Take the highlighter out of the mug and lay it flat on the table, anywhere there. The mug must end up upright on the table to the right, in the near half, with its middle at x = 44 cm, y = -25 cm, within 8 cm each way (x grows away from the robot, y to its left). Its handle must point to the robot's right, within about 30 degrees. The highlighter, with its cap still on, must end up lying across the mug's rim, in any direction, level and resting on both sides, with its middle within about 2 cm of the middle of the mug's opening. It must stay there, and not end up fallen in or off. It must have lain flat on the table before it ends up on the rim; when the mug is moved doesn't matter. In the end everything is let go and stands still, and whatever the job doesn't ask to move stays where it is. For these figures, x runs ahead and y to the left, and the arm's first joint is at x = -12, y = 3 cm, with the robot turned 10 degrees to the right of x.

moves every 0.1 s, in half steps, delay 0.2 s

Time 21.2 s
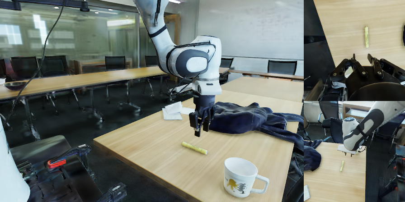C517 R547577415502600503572496569052e468438369

R509656578494484502500
R515644546497490502500
R517620530
R519584526
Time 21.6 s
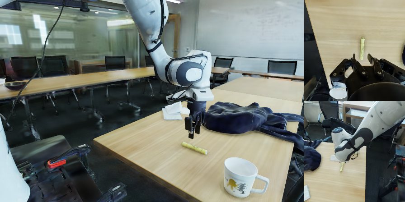C517 R545592430500600499564501577052e469453376

R519556526
R515532526
R511520524
R507512522
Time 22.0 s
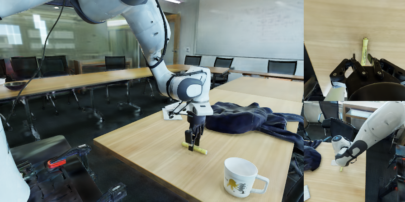C517 R546604430499600497562502578052e472464379

R503510520
R502510519
R500512517
R500510513
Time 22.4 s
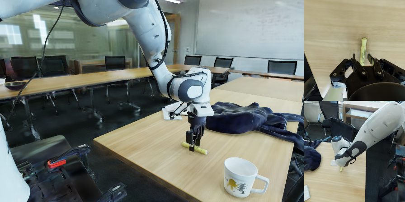C517 R547605432500600498562502578052e472466379

R500508507
R501504504
hold
hold
